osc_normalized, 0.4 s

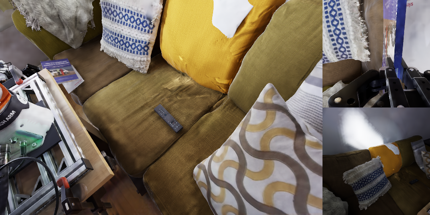R 59 507 258, 89 -10 -45, -45 4 -89, 12. Camera 253 -470 893, 21 44 -87, 77 -63 -13

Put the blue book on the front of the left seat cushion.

[-0.001, 0.003, 0.001, 0.000, 0.000, 0.000, 1.00]
